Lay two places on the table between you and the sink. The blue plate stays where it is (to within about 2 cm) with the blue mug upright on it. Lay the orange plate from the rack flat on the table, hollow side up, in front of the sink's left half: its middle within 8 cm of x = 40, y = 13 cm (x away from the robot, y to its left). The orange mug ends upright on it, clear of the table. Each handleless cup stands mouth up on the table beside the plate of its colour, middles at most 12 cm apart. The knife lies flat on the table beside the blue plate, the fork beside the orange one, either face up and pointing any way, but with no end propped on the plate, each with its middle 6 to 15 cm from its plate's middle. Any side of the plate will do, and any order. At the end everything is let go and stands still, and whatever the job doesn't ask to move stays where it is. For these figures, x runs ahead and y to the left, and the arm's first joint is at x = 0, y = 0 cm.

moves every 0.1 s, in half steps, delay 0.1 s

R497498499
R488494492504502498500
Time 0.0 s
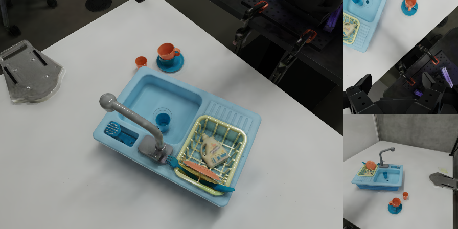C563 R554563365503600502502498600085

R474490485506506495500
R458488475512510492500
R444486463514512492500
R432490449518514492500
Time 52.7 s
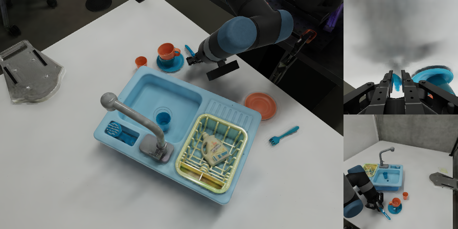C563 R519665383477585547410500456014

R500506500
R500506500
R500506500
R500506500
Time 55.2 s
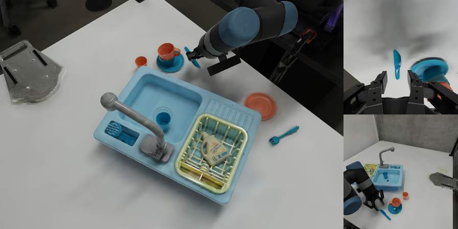C563 R518657383477585547411501455036

R419402481486476484500
R405414479484470479500
R434452484489480485500
R472476495496492495500
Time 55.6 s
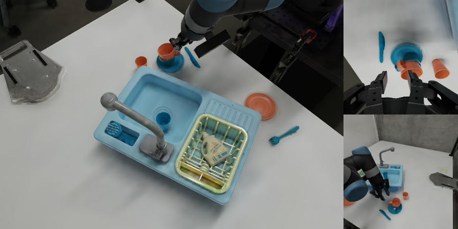C563 R505641379480591537418505443036

hold
hold
hold
R501500502499498498500
R499506503499492492500
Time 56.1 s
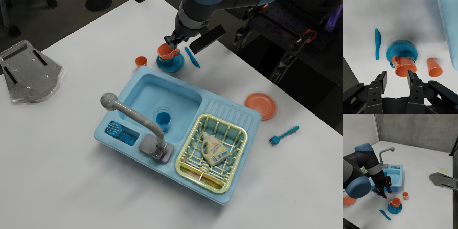C563 R503639379480591535419505441036

R498512505497486484500
R494518507496478476500
R493524510491472469500
R493526510486466464500
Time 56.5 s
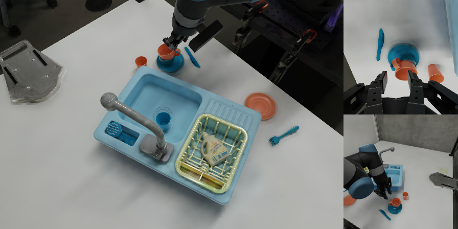C563 R502642380487594532427513433036

R494526511484462463500
R494524511479460463500
R494522511476458465500
R493518510473460468500
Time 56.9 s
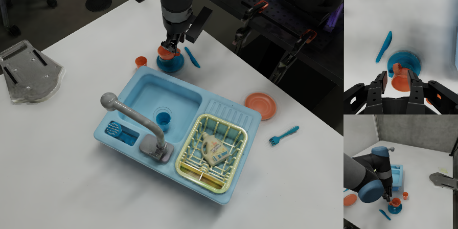C563 R502646382503598520449519416036

R493514510473462473500
R492510508472466475500
R494506507473470479500
R494504505476474485500
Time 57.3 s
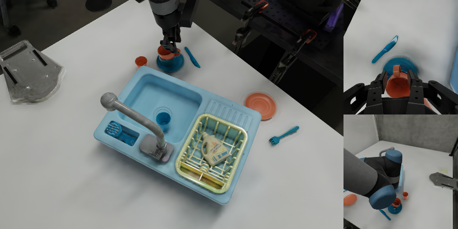C563 R501648383517598505473509404036

R495504504481480491500
R497502503489488494500
R499502503495496498500
hold
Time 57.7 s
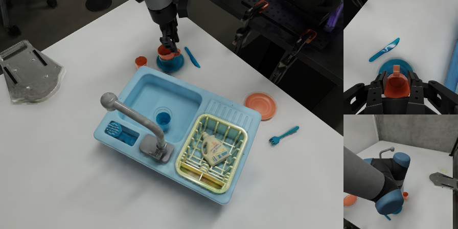C563 R500648384523597497485500401036

hold
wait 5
R502506499
R504512500
R506516499
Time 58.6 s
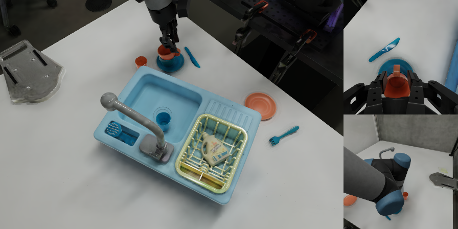C563 R500649384523597496485500401036

R508516499
R508514499
R508512499
R506512499
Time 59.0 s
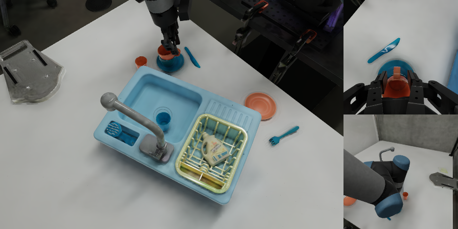C563 R501651384523597496485500401036

R506512499
R506510499
R506508499
R506508499
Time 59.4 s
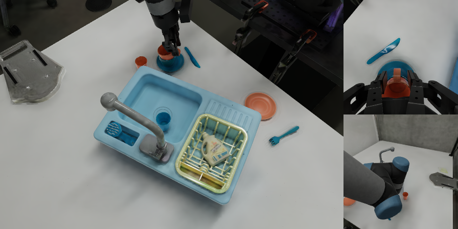C563 R502653384523597496485500401036

R506508499
R506508499
R506506499
R506506499
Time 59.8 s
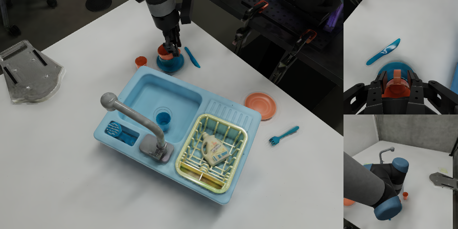C563 R502654384523597496485500401036

R506506499
R504508498
R504508498
R504506498
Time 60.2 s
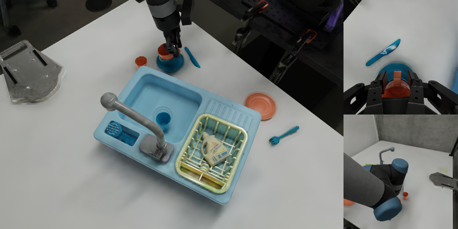C563 R503655384523597496485500401036

R506506499
R506506499
R506506499
R504504498
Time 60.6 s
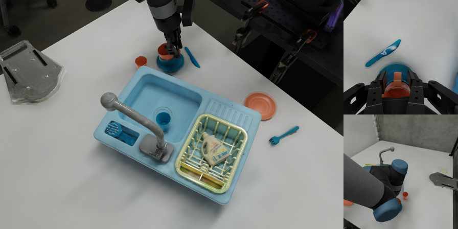C563 R503656384523597496485500401036

R504502498
hold
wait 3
R500500500500500500464
R500500500500500500464
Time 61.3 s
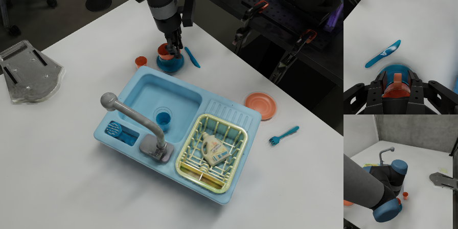C563 R503656384523597496485500401036

R500500500500500500465
R500498500500500500479
R500498500500500500488
R500498500500500500487
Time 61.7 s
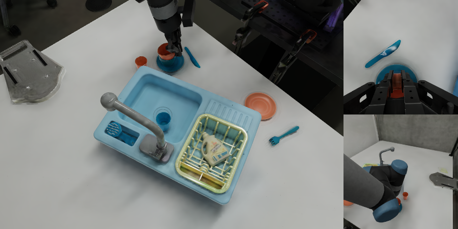C563 R503656384523597496485500401013

R500498500500500500487
hold
R500492500
R500488500
R500474500
R497464499
R497446499
